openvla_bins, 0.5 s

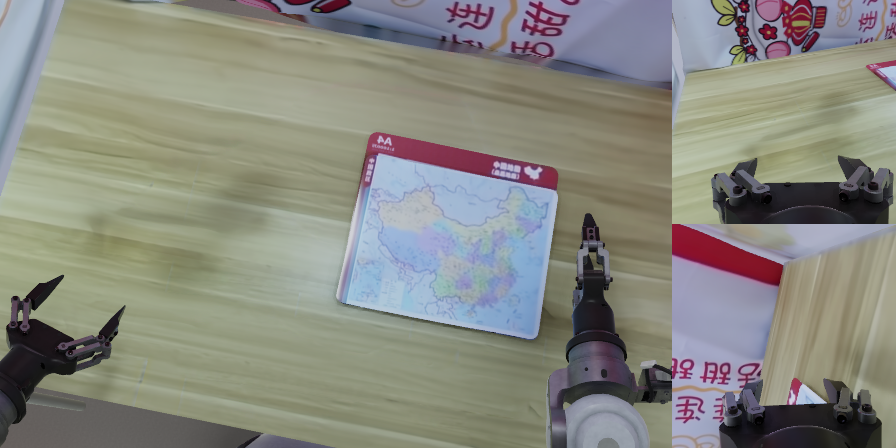R 333 17 1075, 14 -74 66, 15 67 73, 69. L -309 88 1026, 35 -57 75, 90 42 -11, 90. Camera 1110, 0 -27 -96

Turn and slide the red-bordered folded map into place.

134 84 163 133 102 164 189 128 128 128 128 128 128 255
